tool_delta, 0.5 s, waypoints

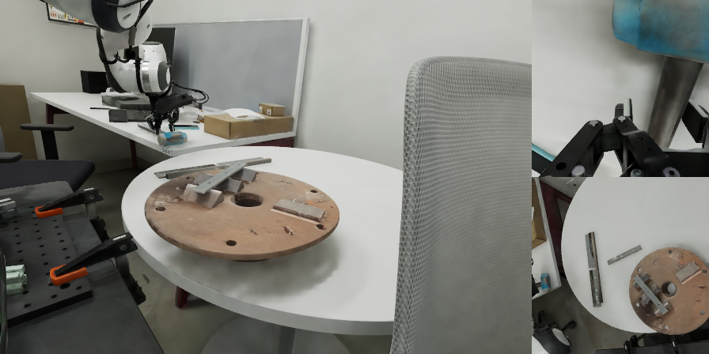R -377 270 1171, 1 94 35, -67 27 -69, 47. Camera 298, 3 34 94, 100 -9 0

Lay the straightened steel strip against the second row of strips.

R522490377498503510499
